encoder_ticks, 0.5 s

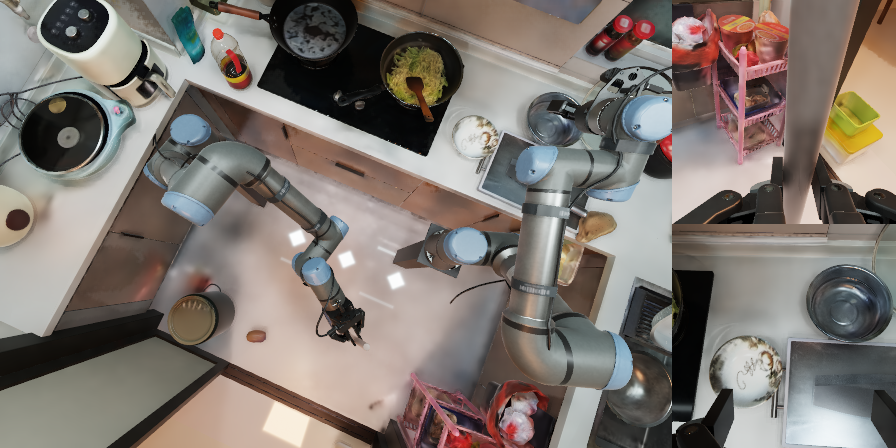R joints -71 -53 -111 -76 81 15, 376 -546 1246, 51 1 -86, 1 -100 0, 88. L joints 167 -134 -87 6 70 2, -411 -289 954, -51 -66 -55, -84 51 16, 21. Camera -243 -147 2030, 14 6 -99, 40 -92 0
1235,1443,786,1181,2972,2214,88,3948,518,1058,2116,2840,2069,21

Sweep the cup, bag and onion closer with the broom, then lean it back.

1235,1443,786,1181,2972,2214,88,3999,510,1077,2094,2804,2107,0
